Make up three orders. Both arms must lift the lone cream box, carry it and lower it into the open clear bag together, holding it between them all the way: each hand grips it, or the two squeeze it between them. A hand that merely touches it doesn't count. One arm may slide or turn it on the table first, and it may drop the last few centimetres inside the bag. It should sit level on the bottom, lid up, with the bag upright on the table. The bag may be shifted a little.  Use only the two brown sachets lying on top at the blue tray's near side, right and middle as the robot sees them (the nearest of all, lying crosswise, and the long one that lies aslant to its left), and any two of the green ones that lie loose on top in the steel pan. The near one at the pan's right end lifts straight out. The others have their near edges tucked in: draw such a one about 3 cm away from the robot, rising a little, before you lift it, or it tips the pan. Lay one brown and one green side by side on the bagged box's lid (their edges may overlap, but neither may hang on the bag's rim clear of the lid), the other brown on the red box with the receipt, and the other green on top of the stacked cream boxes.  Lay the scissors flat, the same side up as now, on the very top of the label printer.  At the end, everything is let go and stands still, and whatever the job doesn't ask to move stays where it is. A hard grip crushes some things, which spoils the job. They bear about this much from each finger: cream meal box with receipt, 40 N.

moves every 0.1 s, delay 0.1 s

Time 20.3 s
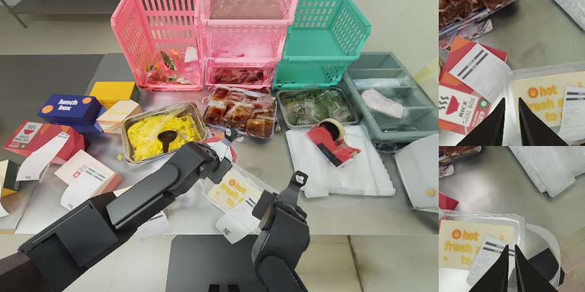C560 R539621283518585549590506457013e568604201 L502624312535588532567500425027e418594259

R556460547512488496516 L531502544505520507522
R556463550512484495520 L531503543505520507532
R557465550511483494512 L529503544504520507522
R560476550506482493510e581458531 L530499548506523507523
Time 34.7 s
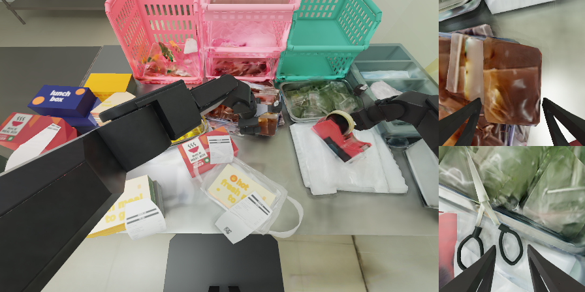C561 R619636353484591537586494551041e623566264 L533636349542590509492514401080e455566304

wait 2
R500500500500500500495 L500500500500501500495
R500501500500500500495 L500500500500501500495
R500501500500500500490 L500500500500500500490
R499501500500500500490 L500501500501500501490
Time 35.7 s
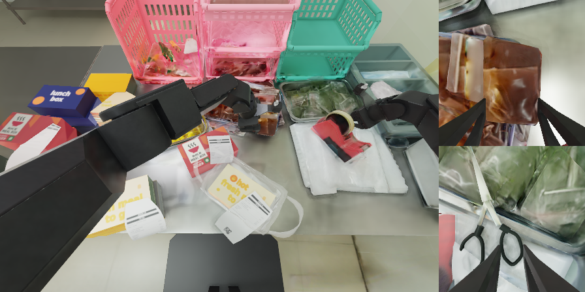C561 R619635354485591538586493551029e623565264 L533636349542590509491513401062e455565304

R498502499500500500495 L500501500500500500490
R499502499500500500505 L501501500500500500495
R499502499 L499501500500500500495
R499502498 L499501500500500500495
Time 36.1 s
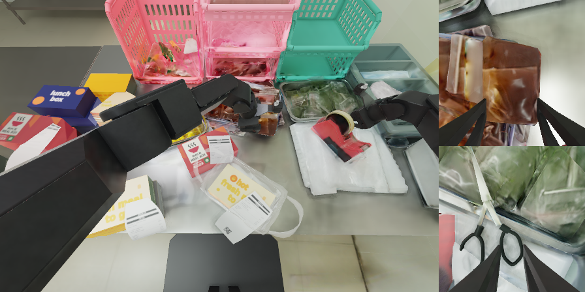C561 R619635354485591538586493551029e623566264 L533636349542590509491513401061e455565304

R499502498 L499501500500500500505
R499502499
R500502499
hold
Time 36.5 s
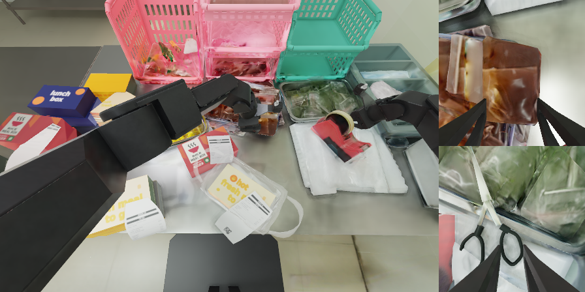C561 R619635354485591538586493551029e623566264 L533636349542590509491513401061e455565304

R500490500 L499488501
R501478500 L500475501
R503464502502501500500 L500463499501498498500
R509455504504502499500 L496457499501495497500
R518449500507508500500 L485467480499487495500
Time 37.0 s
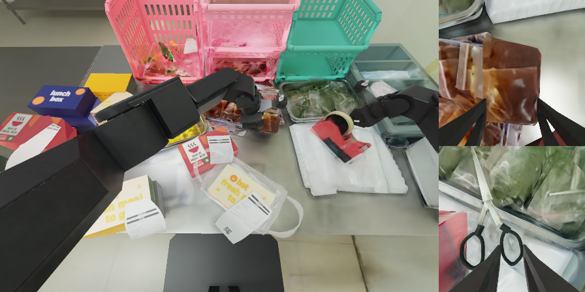C561 R617627352484592535586495551029e626565259 L532625347540591508494511401061e449569300

R525448493509513501500 L478479460496479493500
R532448483510517501500 L474488441494477492500
R535445480511520501500 L476483440495477492500
R535443478512520501500 L481475442497478489500
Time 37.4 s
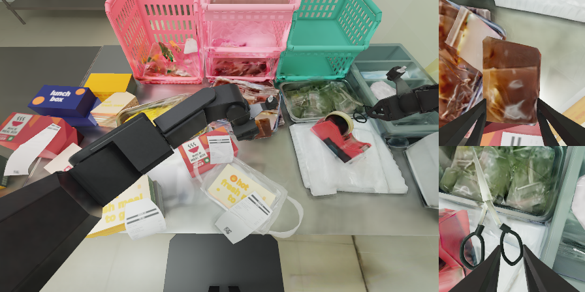C561 R628611345492588547596495527029e632563245 L521622328539591514532501405061e434585284

R535444477511520501500 L479475444499477489500
R541455472508523501500 L472483441499477490500
R545464468505525501500e506495463 L471486439499477490500e471523432
R548477463501526501500e503498468 L471489441500478490500e474516433
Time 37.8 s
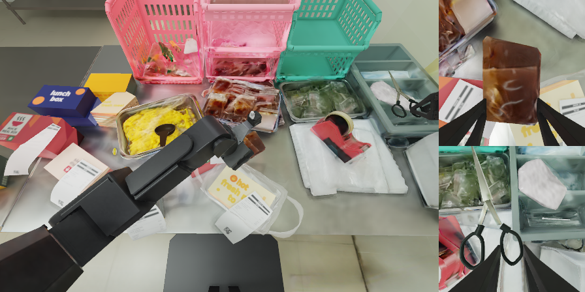C561 R645598332507584553600497492029e636560229 L511618306543586526564491424061e424598258

R550484464500527501500 L472490444500481491500
R552488463499527500500 L483507457496488496500
R554487463499527500500 L490521476495494500500
R554487462499527500500 L492528498496497504500
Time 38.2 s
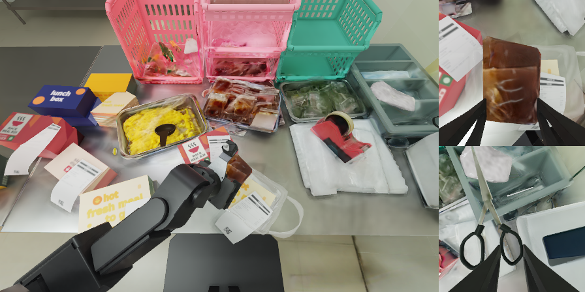C561 R661597318522587545591499459029e637559219 L505619288544584531576483437061e419603238

R557488461498528500500 L493534500494500506500
R552495465497525501500 L494529501496500505500
R547499470497522502500 L495522502499499503500
R530509482497514503500 L496512501e493497506
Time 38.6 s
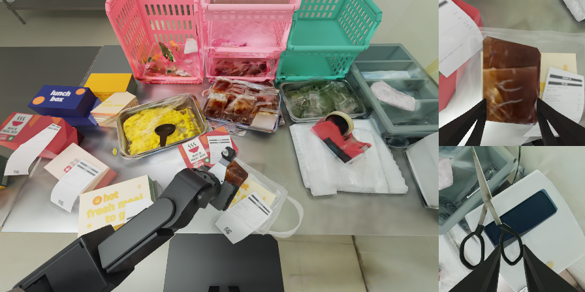C561 R680597301533590530570498428029e637558215 L504628289541587528578484439061e418603236

R517516493497507503500e505492507 L495508498e493496507
R508515500498503502500e504494507 L495504501
R508509500 L496500507
R508504500 L497499507
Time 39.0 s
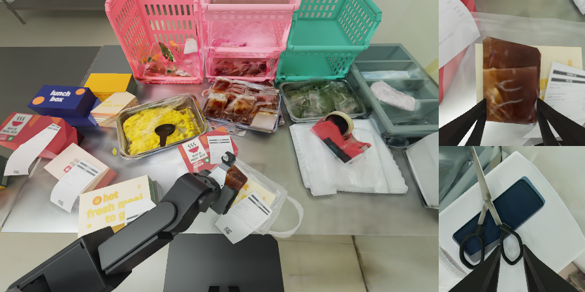C561 R683603300531592525567498426029e638557216 L503631287540588527578483439061e417602237

R506502499 L497499507
R506502498 L497500505
R506502498 L497502502
R506502498 L498502501
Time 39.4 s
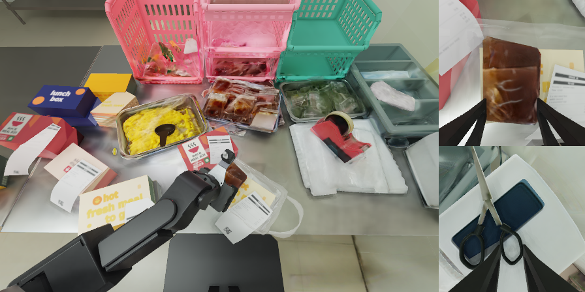C561 R683603300532591526567498426029e638557216 L503630288539588528578484439061e417602238

R506502499
R504502499
R502502498
R502502499
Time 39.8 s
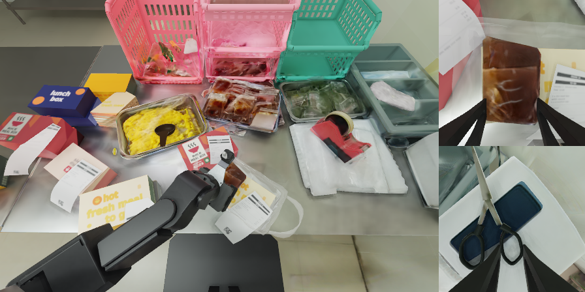C561 R684603300532591525566498425029e638557217 L503631288539588528578485439061e417602238

R502501499
R501501499
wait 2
R501500499500501500514 L500500500500500500514
R501500499500500500513 L500499500500500500505
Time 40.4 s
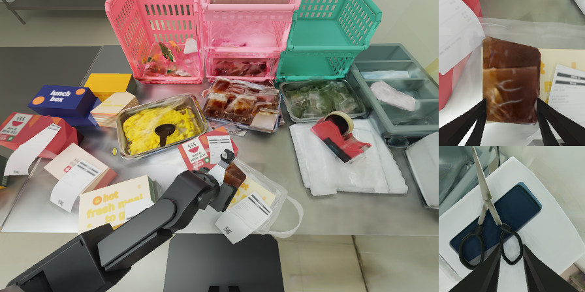C561 R685603300532591525566498424031e638557217 L503631288539588528578485439063e417602238

R500497501501500500508
R499496502 L501497500
R498484503503499498500 L500486500
R498472504505499496500e504488492 L501475500e499498512
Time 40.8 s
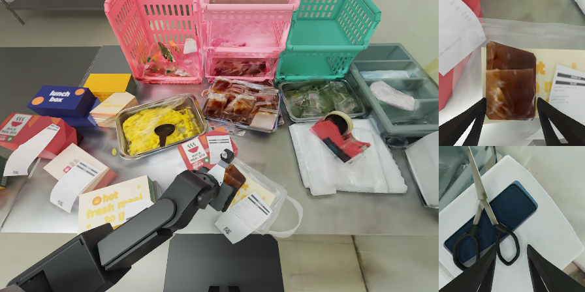C561 R685603299532592524565497424040e638556217 L502630288538589527578485440066e417602239

R487470520506494495511e505490499 L506464517503501499500e505497529
R477470538507489494511 L508461531504502501500
R463481556507485495523 L511470548504501503509
R456491563506483496518 L517479555503501503509
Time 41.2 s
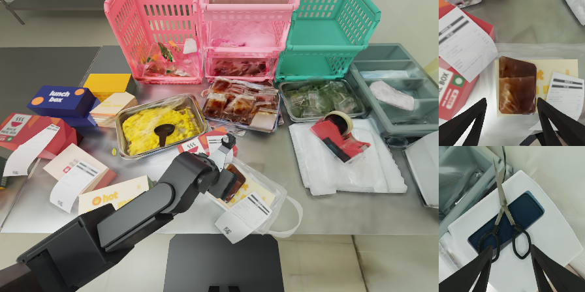C561 R681597306535589530569497428055e639555219 L502619296535590527578488438068e418599251

R452496567506482498525 L513488561502500505510e518482558
R450500565506483499516 L509491561502500506506e514475557
R453504563505484499518 L508491560502501508508
R456507560503485499510 L513494556500501507506
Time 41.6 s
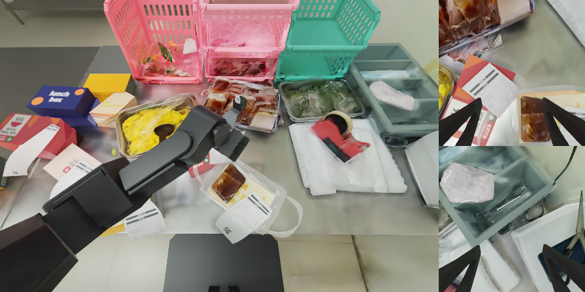C561 R660597334529584545586497449087e635560236 L506612322528591530577497436081e426590275

R459512558502487500509 L516495558501500506505
R460514556502487501500 L513496560501499505500e522466545
R462517554501487502500 L511498562500499506500e521462544
R464519553500488502500 L507499565502500509500
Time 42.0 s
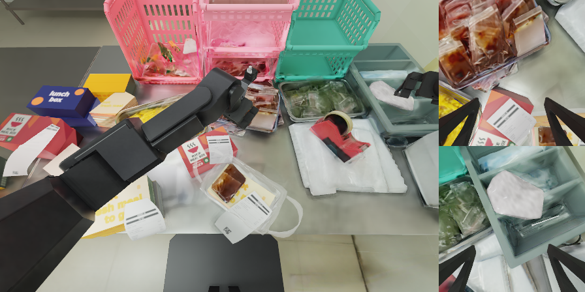C561 R644603357519584551595497469096e628564255 L511609346521593531576505435085e435578291

R466519553500489501500 L512502558500500506500
R465520552499488501500 L512506551499499505500
R474524539499492502500 L505516532499498504500
R484528528499496502500 L501524515498499503500
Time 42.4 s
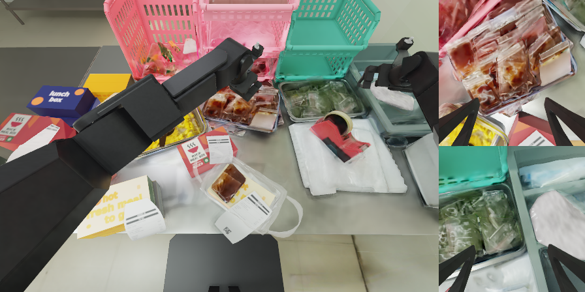C561 R630610375511583554599497485096e620564270 L515608366516593534576510435085e443568302

R496531511 L501522500e506498502
R501531501 L502513496
R502515500 L504503498
R500502502 L504498500
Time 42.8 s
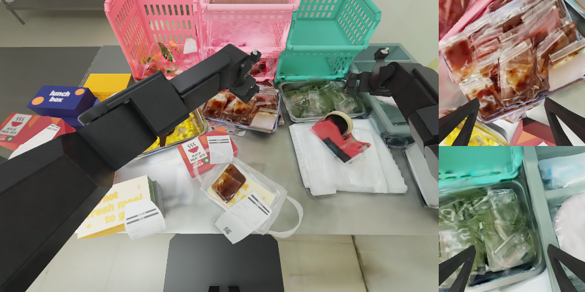C561 R628624379509585552599498487096e614563279 L515615367514594531576510435085e446566303

R499494505 L504498499
R498493505 L504500499
R498493505 L503500499
R498493505 L504500499
R498493505 L504500499
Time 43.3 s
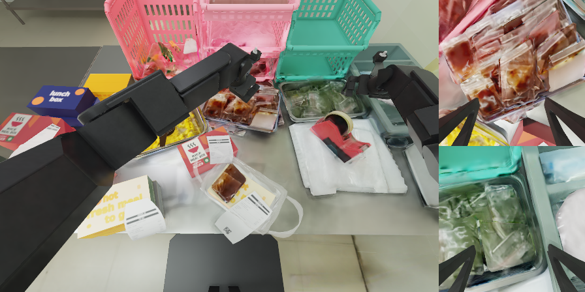C561 R628624379509585552599498487096e613563279 L515614368514594532576510435085e446565303

R498496503 L503500499
R499498502
R498498502
R499498501
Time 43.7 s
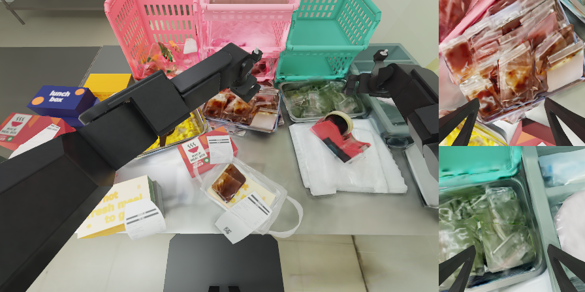C561 R628623380509585552599498487096e613563279 L515614367514594532575510435085e447565303

R499499501
hold
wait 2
R500508500e500508500 L500508500e500509499
R500515500e500515500 L500515500e500516499
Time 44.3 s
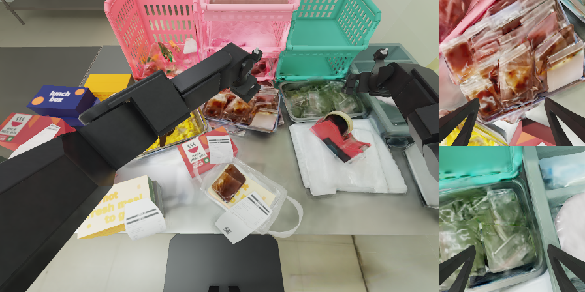C561 R628622380509584553599497488096e613563279 L515614368514594533575512435085e447566303

R497523498e502520500 L501522497e499521500
R502523497e503520499 L500523497e498522500
R506520498e503520498 L499523498e498522500
R506519498e503518498 L500521498e499520500
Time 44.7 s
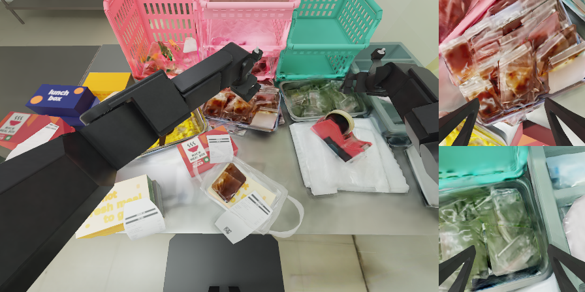C561 R626623381508584553599499488096e612564280 L516614368514594532575511435085e447566303

R505517498e502516498 L500519498e499518500
R505515498e502514498 L499517499e499516500
R501514496499502503500e504511498 L499514497e498513500
R505512496499499497500e504510498 L498513499e498512500
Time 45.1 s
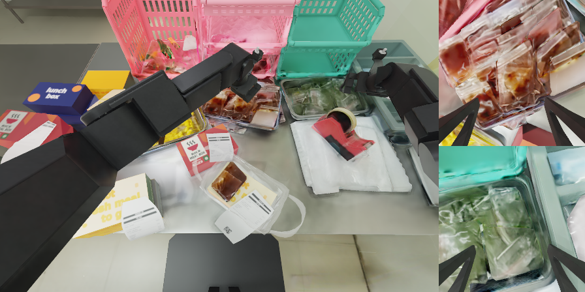C560 R626623380508584554599498488096e611564279 L515614367514593533575512435085e446565302

R503510497500502502500e505509498 L499512497e498511501
R499511497e505508498 L500511495e497511501
R504511497e504510498 L499512498e497512501
R503510497499502503500e505509498 L499510498e497510501
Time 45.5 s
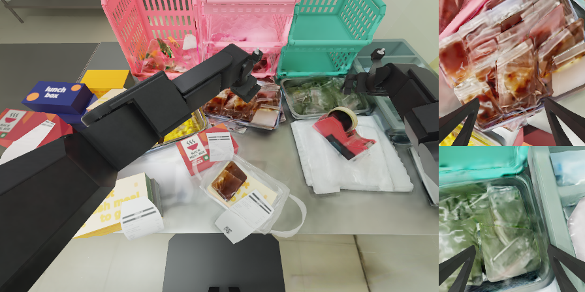C560 R628617383509583554599496489096e613558281 L516609370514593533575512435085e448560304

R500511496e505508498 L500510496e497510501
R505510497499499497500e505510498 L499511499e497512501
R502508498501503503500e505509498 L498511498e497510501
R500510497e506508498 L500511496e497510501
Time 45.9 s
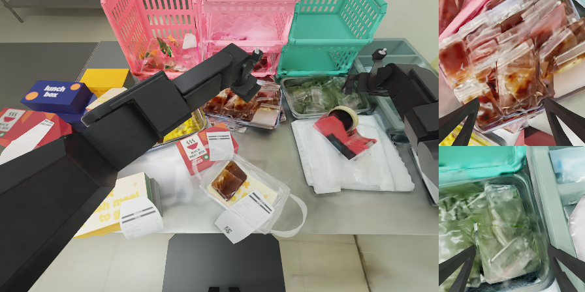C560 R628617383508583554599497489096e612559281 L516608370514593534575512435085e448560304

R500510497e506508498 L500511496e497511501
R505510497499498497500e505510498 L499512499e497512501
R503511496e505510498 L499510498e497511501
R500511496e506508498 L500511496e497511502
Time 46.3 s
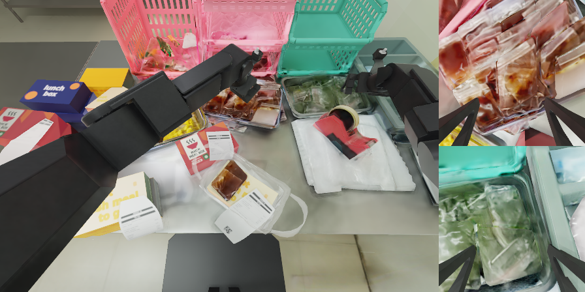C560 R627617383506584554599501487096e612559281 L516609369514594532576511436085e448560304

R504510497499499497500e505509498 L499511498e497511501
R503508497e505508498 L499508498e497509501
R500508497e506506498 L500507496e497508501
R500507497e506505498 L500507496e497508502
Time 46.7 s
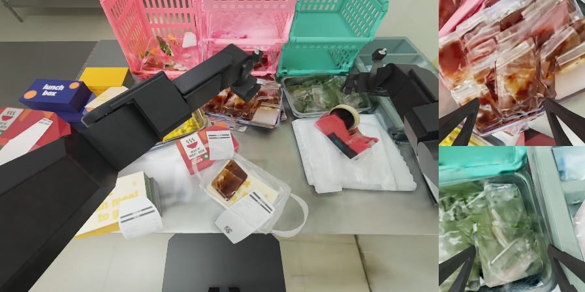C561 R628622379507584554599501486096e613563278 L517614366514594532576511435085e449565301

R504507497499499497500e505507498 L500508499e497508501
R503506497e504506498 L498507499
R501506497e504504498 L498505498
R501506498e504504498 L498505498
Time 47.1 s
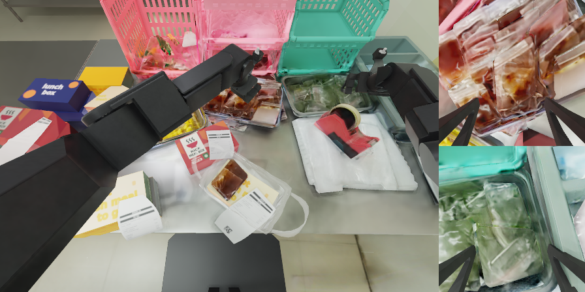C561 R629621379509584554599497488096e613563278 L517613366514593533575512435085e449565302

R500506497e504504498 L498505498
R500507497e504504498 L498505498
R501505498e505504498 L498505498
R501504498e505504498 L499505498
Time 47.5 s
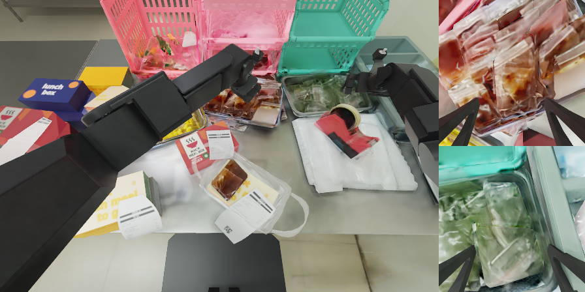C561 R629621379509584554599498487096e613563278 L517613366514593533575512435085e449565301

R501503498e505503498 L499504498
R501502499e505503498 L499503499
R501502499e505503498
R501502499e506503498
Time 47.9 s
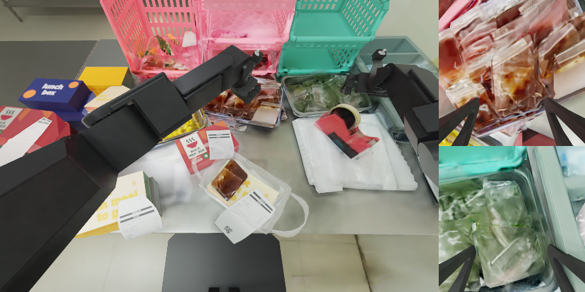C561 R629622379509584554599498487096e613563278 L518614366514594532575511435085e449565301

R501502499e505503498
R501501499e505503498
Re505503498
Re505503498
R500506500501499501500 L500508501500499500500
R499510500 L500515501500498499500
R502515497 L500519499
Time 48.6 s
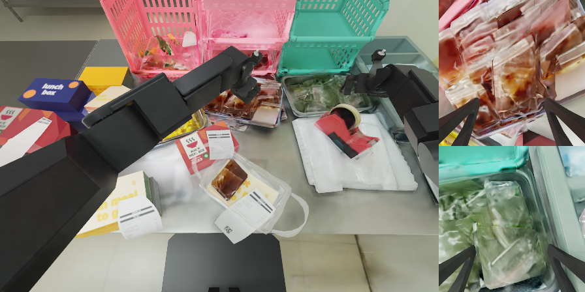C561 R629622379508583555599498488096e613563278 L517615366515593533575511435085e449565301

R501519496 L503517498
R501519495 L505512499
R501514497 L505510499
R501509499 L504510499
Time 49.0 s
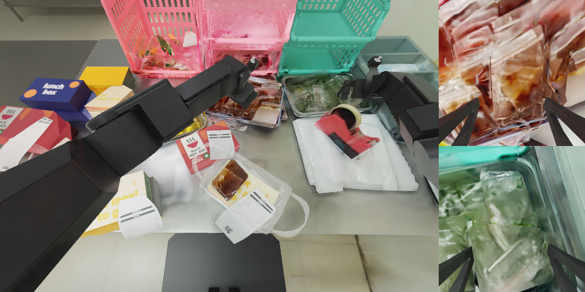C561 R629628378507583555599500488096e612563279 L516621366515593532577509437085e450567300

R502508499 L503511499
R501507499 L503511499
R501507498 L504511498
R500506497 L504507498
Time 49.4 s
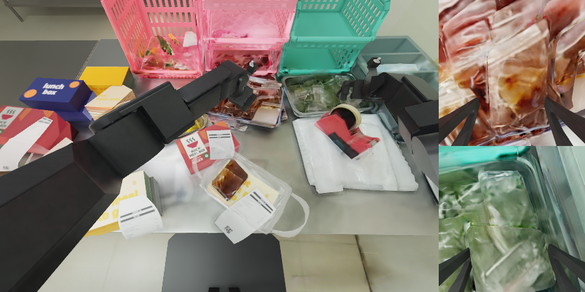C561 R629629379507583555599500487096e611562281 L516625367516593532577509437085e451568300

R500505497 L503505497
R500505498 L502504497
R500505498 L502504498
R500505497 L502503498
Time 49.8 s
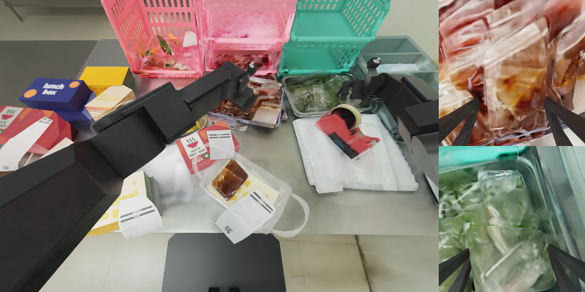C561 R629629379507583555599500487096e611562281 L517625367516593532577509437085e451568300

R500504498 L502503498
R500504498 L502503498
R500503498 L502502499
R500503498 L502501499
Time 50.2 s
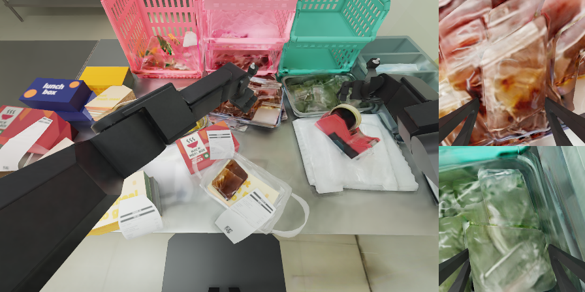C561 R629629379507583555599500488096e611562281 L517626366515593532576510436085e452568300

R500503498 L501501499
R500503499 L501501499
R500502499
R500502499
R500502499
R500502499
R500502499
R500502499 L501501499
R500502500500499501500 L502501499
L502501498
R501501500500500502500 L503501498
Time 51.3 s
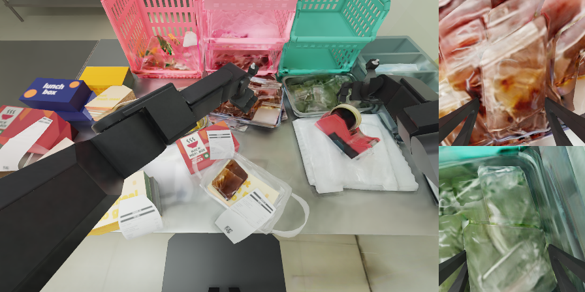C561 R629630378506583555599500489096e611562281 L517626366515593533577510436085e452568300

L503501498500500500495
L502502498500500500495
R501499500500501501495 L500501499501500500494
R501499500500501501495 L498501500501499500494
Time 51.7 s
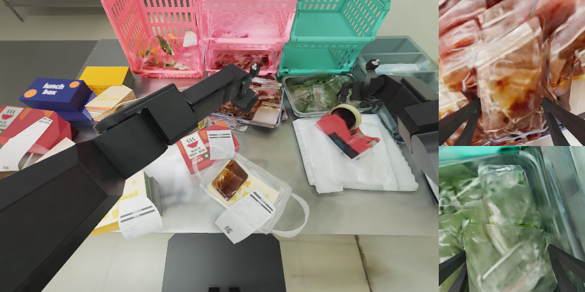C561 R629630378506584555599500489096e611562281 L518626366515593532576510436080e453568299

R500499501500500500494 L498501500500499500494
R500499501500500500494 L497500501500500500494
R499499501501500501494 L498500501500500500494
R499499501501500501494 L497500502500499500494
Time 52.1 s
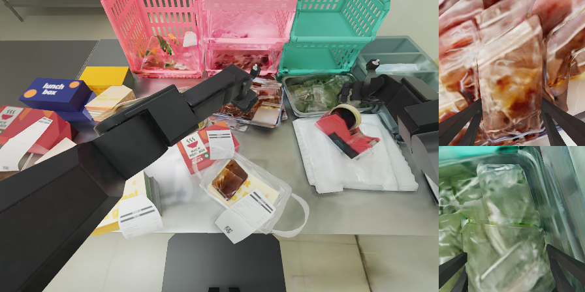C561 R629630378506584554599500488091e611562281 L519626365515593533576510436074e453569299

R500499501501500500495 L498500502500499500495
R500499501501500500495 L498500501500500500495
R499499501501500501507 L498499501500500500507
L499499501
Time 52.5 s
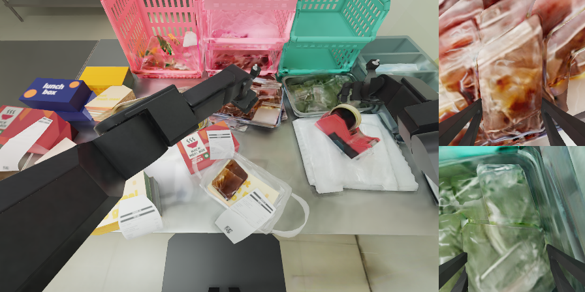C561 R629630378506584554599500488091e611562281 L519626365515593533576510436073e453569299

L498500501
L498500501
hold
L498500502
L498500502
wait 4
R501492500 L499489500
R502483499 L499479500
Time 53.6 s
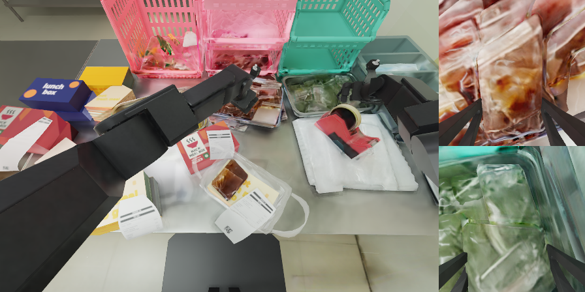C561 R629630378506584554599501488091e611562280 L519626365515593532576510436073e452569299

R503470501 L498468499
R504457506504499499500 L499459501
R498447505506498499500 L495462488502504496500
R490445500506497499500 L488471473501507495500
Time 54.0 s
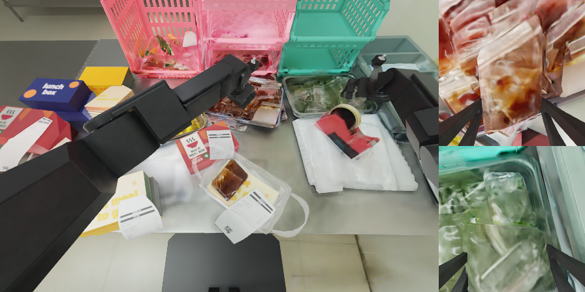C561 R629623375505586551599502488091e615564275 L515617363512595530576511436073e446568299

R477443491508494498500 L474485458499508496500
R471439485509492498500 L469497446497509496500
R464438481510490498500 L471497442497511496500e444506474
R463439479510490498500 L473493444498511496500e446497476
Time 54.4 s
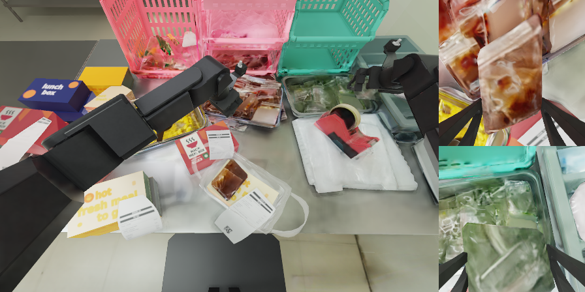C561 R621606368502584554600502493091e621568263 L502613347518595524570505429073e428571292

R454451471510487499500 L470492446500512498500
R450462464509486499500e507512467 L472496442498511496500
R445478457506485499500e504513467 L476503447496510498500
R442483457507485500500 L480505456496508499500e467487482
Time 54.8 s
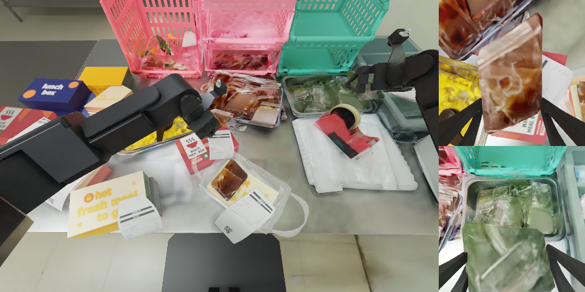C561 R602593351491579560599503511091e625572248 L486612324523596517558500419073e406569281

R442486455506484499500 L493511477497505501500e486488498
R444487454506484499500 L498521489498504505500
R444487454506484500500 L507517501
R444489453505484500500 L508514502500500500500
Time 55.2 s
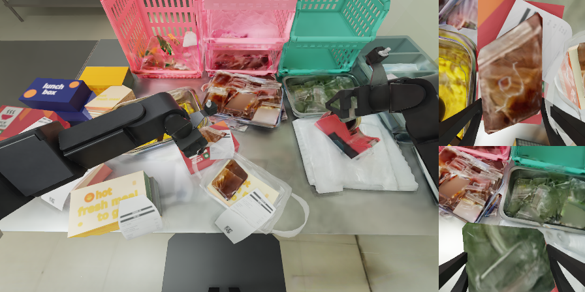C561 R580592332478577560595502532091e625576237 L482618317521597512555499417073e400566278

R444493454504484500500 L507509500e505495510
R442498454503484500500 L507505498e504492511
R443505455501485499500e494508493 L505500500
R443508455500486499500e492510497 L503497504
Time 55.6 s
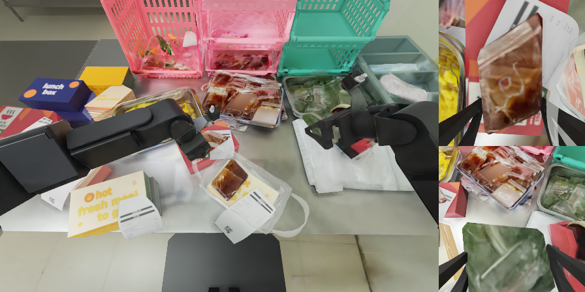C561 R559594313468577555587501549091e623579230 L483621317521597512555499417073e402565280

R446511456499486498500 L503498502
R444514456498485499500 L503498502
R445515457498486499500 L503499502e501491509
R447515457498487499500 L503500501e501490509
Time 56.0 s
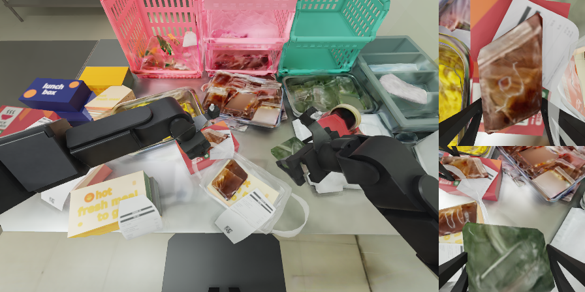C561 R540601296463581545577499564091e617585228 L484620317522597512556497417073e402564281

R449515459498487500500 L499499501
R453516462498488499500e476519502
R469523476497492497500e484512505 L499502499
R482530487495495496500 L499502500
